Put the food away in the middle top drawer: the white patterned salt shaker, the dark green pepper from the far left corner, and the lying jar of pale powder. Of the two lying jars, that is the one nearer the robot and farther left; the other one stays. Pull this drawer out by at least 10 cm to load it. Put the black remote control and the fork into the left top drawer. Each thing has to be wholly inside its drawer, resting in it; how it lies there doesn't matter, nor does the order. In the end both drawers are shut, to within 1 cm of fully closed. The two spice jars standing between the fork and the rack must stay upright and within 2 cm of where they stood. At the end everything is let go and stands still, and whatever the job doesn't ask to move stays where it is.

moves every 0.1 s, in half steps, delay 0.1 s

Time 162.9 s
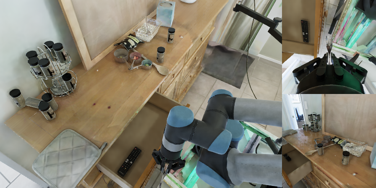C551 R526699310491596473593499463011

hold
hold
hold
R495502503
R485504514
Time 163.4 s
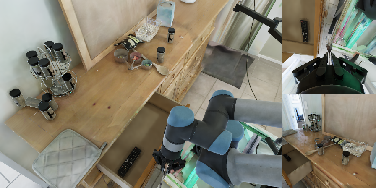C551 R526699310490596472593499463011

R471510530502502501490
R456520553503504503490
R440530578505508503490
R429542601505510503490
R423554624507512504490
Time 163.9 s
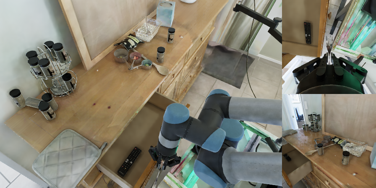C551 R521701316489596473592500462011

R424568644507512504490
R430580659507514504490
R442594671507514504490
R458604677507516504490
R475614678509516502490
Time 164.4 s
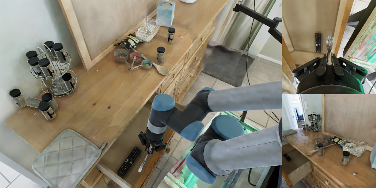C551 R510712337485596478590504456011

R494620673509516502490
R510622665509516502490
R525620651509516502490
R538616635509514502490
R545608616508514500490
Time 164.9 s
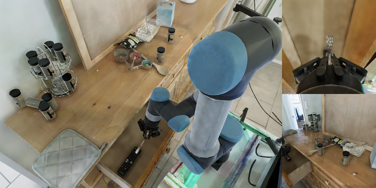C551 R509731365482597484585507448011

R546598595506512500490
R545584577506510498490
R540568558504508499490
R531550539504506499490
R519532526
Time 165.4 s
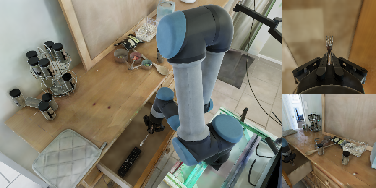C551 R516743377481597488582509443011

R512520513
R506512507
R503506503
R501504502
hold
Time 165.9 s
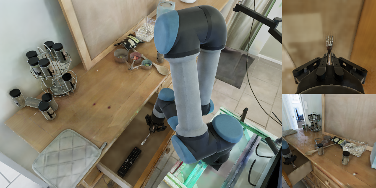C551 R517746379481597489581509443011

hold
hold
hold
R497512503
R497520503
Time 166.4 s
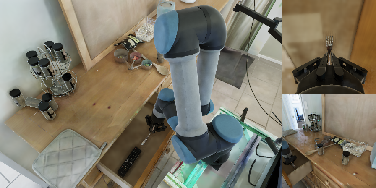C551 R517746379481598489581509443011

R495528503
R495532503
R495532503
R495530503
R494526502
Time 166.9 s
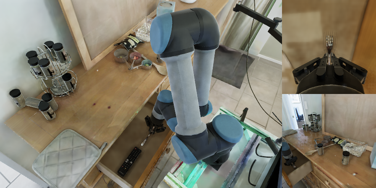C551 R517750380481598489581509443011

R496518501
R496510501
R498506501500500500515
R498502501500500500515
R498500501500500500515
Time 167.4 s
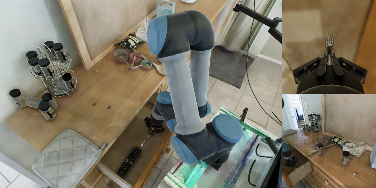C551 R516753380481598489581509443011

R500500500500500500515
R500500500500500500512
hold
hold
hold
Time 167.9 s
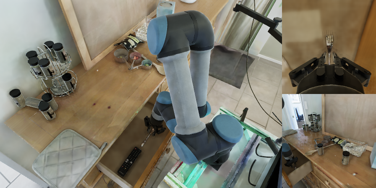C551 R516753380481598489581509443025

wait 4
R501488498
R503476497
R505464497
R507456494
R507458496
R505468497
R503478497
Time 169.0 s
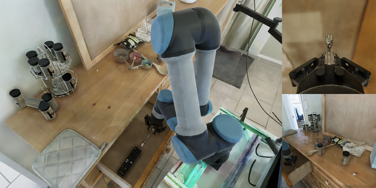C551 R517748379481598489581509443025

R504488499
R502494499
R502496499
hold
hold
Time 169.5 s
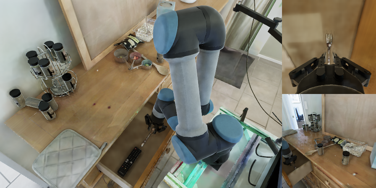C551 R517746379481598489581509443025

hold
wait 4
R497498497498502501500
R492494492498504501500
R486488487498508499500
R480482480498514499500
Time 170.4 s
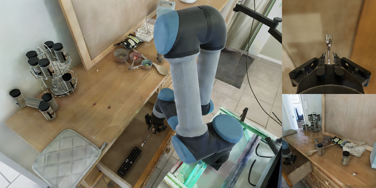C551 R517745379481598488581509442025

R475478476495518497500
R469472469495522497500
R465466462493526496500
R462462456493530496500
R460456449493532496500
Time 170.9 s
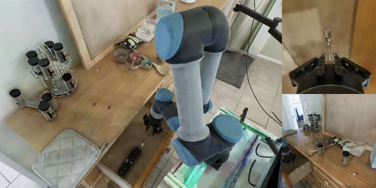C551 R513742374482598488574506433025

R458452441492536494500
R456448435492538494500
R456444427492540494500
R458442420492542494500
R461438413490544494500
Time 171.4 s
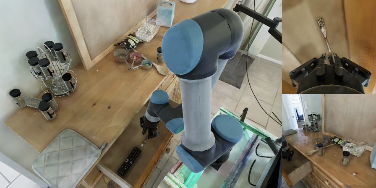C551 R507734364482598487560500420025

R465436406490546492500
R468434401490548492500
R474434395490548492500
R480432392490550492500
R487432388490550492500
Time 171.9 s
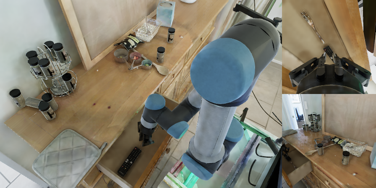C551 R503725350483598486538493408025

R493432386488550493500
R501432386488548493500
R507434386488548493500
R514436387488546493500
R518438390490544492500
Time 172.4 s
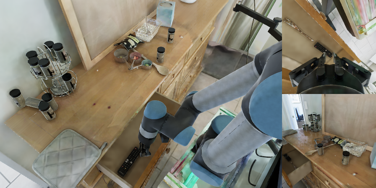C551 R503715333483597484513486402025

R524442394490544492500
R529444399490542492500
R533448406490540492500
R535450412490538494500
R537454420490534494500
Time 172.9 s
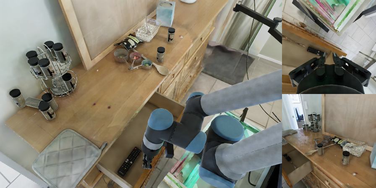C551 R507707319484597483492482402025

R534460427492530494500
R535464435492528494500
R531468444495524495500
R527474454495520495500
R521478463495516497500
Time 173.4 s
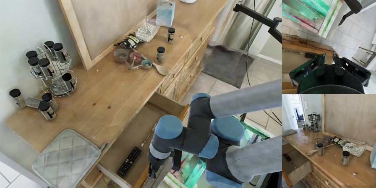C551 R513701308484597482475478406025

R514484476498510499500
R508488483498506499500
R504492491
R500494494
R499496496
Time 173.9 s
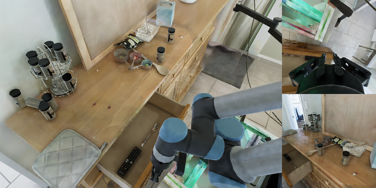C551 R515700305485597481470477407025

R497496497
R498496499
R498498499
hold
hold
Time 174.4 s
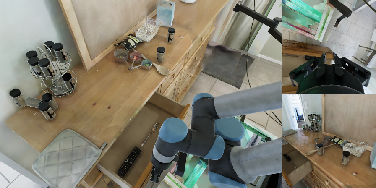C551 R514699304484597481470477407025

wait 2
R498506501502502499500
R494520502504506499500
R490540503507512496500
R488564501513518493500
R487586499516522492500
R491602496518526491500
R497610495521528492500
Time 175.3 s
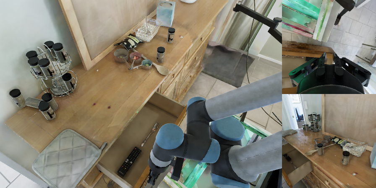C551 R512707304486598487462483409025

R502608493519528495500
R509596494517526495500
R511574495514520496500
R512550497510514497500
R510530497506508498500
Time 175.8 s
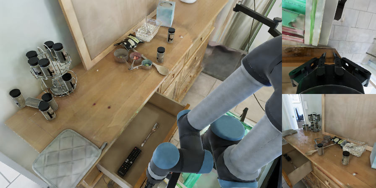C551 R512721303487599498451491413025

R508516500
R506510500
R506506500
R506504500
R506502500
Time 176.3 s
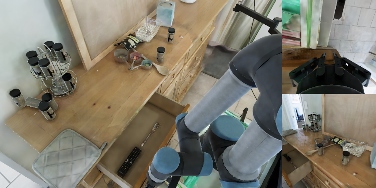C551 R512723303487599499449493414025

R504502501
hold
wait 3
R487498507503500503500
R479498514506500509500
R468498521507500513500
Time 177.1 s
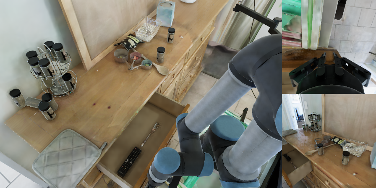C551 R513723304487599500449493414025

R462498527510502514500
R458500530510502516500
R458500530510502516500
R463500526509502512500
R462500527509502512500
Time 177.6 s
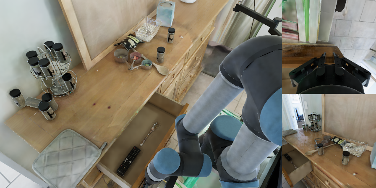C551 R507723307480598505449494414025

R462500529510502514500
R458498530510502514500
R455498533510502516500
R453498533510502516500
R453498533511502518500
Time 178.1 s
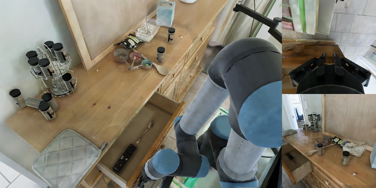C551 R502723311473596510449494414025

R458498530510502514500
R458498530510502514500
R458498530510502514500
R456498530510502516500
R455498533512502515500
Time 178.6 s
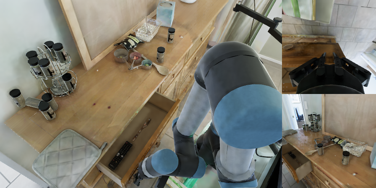C551 R496724315467593515449495414025

R453496533513502517500
R453496533513502517500
R458496530510502514500
R458498528510502514500
R458498530510502514500
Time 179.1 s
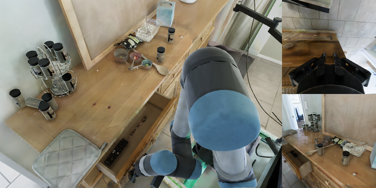C551 R491723320460589520448496414025

R456498530510502516500
R455498533510502516500
R453498533510502516500
R453498533510502516500
R460496529510502514500
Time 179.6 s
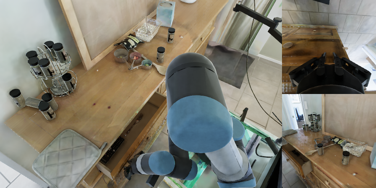C551 R485723324453585525448497415025

R460496529510502514500
R460496529510502516500
R456498530510502516500
R455498533510502516500
R453498533513502517500
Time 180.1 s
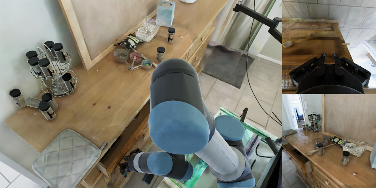C551 R479723328448580529448497415025

R455498533512502515500
R460498529510502514500
R462498527510502514500
R465498526507502513500
R467498525507502513500
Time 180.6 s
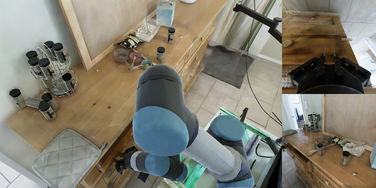C551 R474723332442574534447498415025

R469498523507502513500
R471498522507502511500
R473498522507502511500
R474498519506502509500
R476498519506502509500
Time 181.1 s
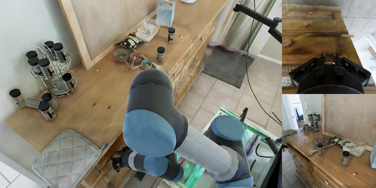C551 R470723334439570536447498415025

R477498516506502507500
R479498516506502507500
R483498513504502507500
R483498513503502505500
R485498512503502505500
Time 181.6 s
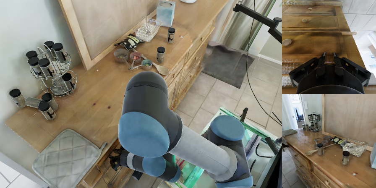C551 R467723336437567539446498416025

R487498512
R486498510
R488498509503500503500
R488498509
R490498509
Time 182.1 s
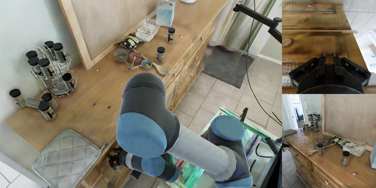C551 R466723337436566540446499416025

R490498509
R489498507
R489498507
R489500507
R489500507
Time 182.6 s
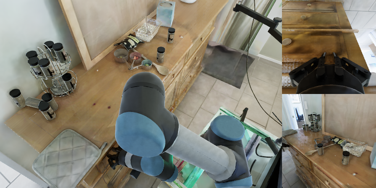C551 R465723338435565540446499416025

R489500507
R489500507
R489500507
R491500506
R493500504
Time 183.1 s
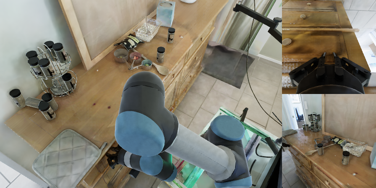C551 R464723339435565540446499416025

R495500503
R497500503
R497500503
hold
hold
hold
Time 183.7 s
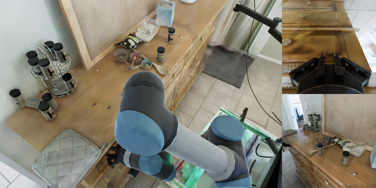C551 R463723339435565540446499416025

hold
R509492494500500500530
R516484490500500500530
R523476486500500500530
R530470482500500500530
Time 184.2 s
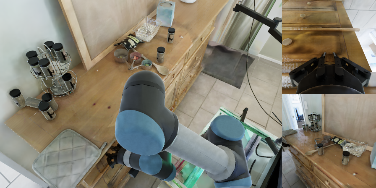C551 R464722339435565540446499416036

R532468479500500500520
R533466477
R535466476
R535466476
R535466476501500502529
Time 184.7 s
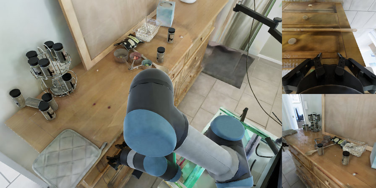C551 R468717336436565541446499416055

R535466476501500502529
R535466476500500500529
R535466476498500501529
R535466476498500501519
R535466476
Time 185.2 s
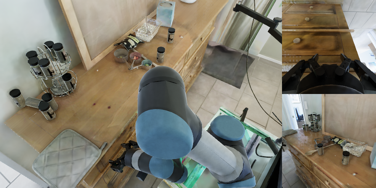C551 R473713333435565541446499416083

R535466476
R535468476
R528476482
R521484486
R514490492
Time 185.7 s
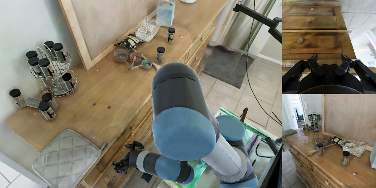C551 R477708330435565540446498416084

R509494494
R505496497
R505498497
R503498497
hold
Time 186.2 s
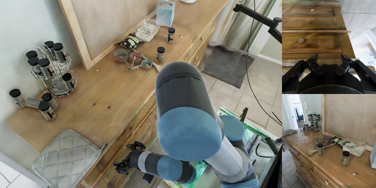C551 R478708330435565540446498416084

hold
hold
hold
hold
hold
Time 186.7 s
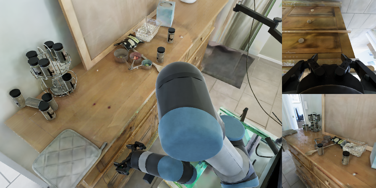C551 R479708330435565540446498416084

hold
hold
hold
hold
hold
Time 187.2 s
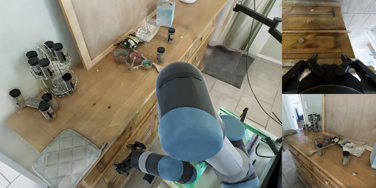C551 R479708330435565540446498416084

hold
hold
hold
hold
hold
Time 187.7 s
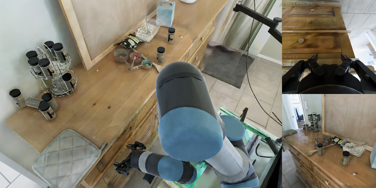C551 R479707330435565540446498416084

done
